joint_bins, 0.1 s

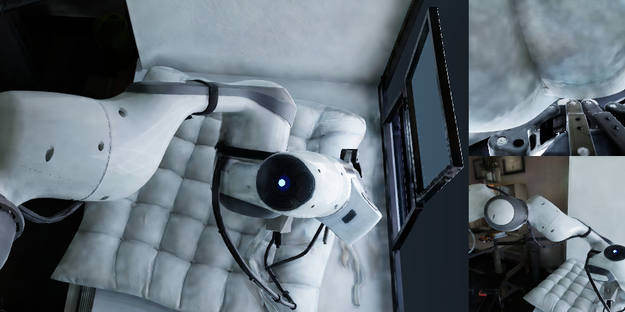R joints 10 71 -14 -64 58 164 -9, 867 -11 28, 57 12 -81, 45 78 44, 0. Camera 489 -296 920, 21 43 -88, 90 -43 0

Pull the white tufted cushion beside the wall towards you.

128 126 130 125 129 130 126 0
